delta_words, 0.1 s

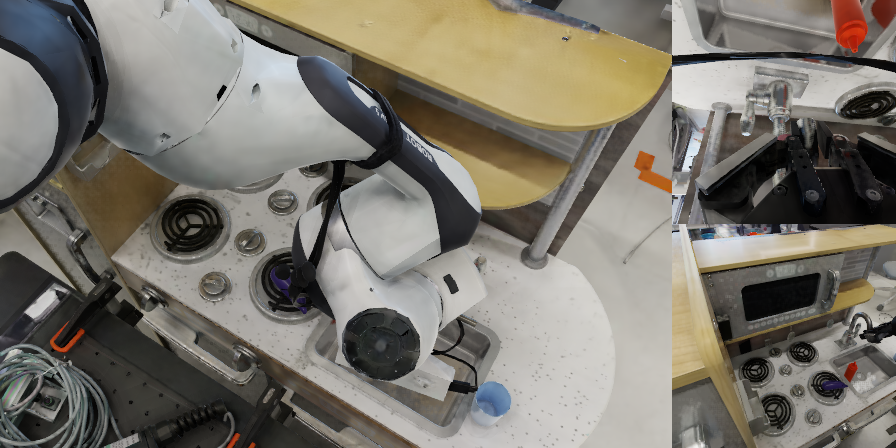R 116 767 411, 22 77 61, -94 -1 35, 24. Camera 897, 0 84 54, 100 0 0

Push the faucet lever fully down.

R left 2 up 2 away 1 ccw 1
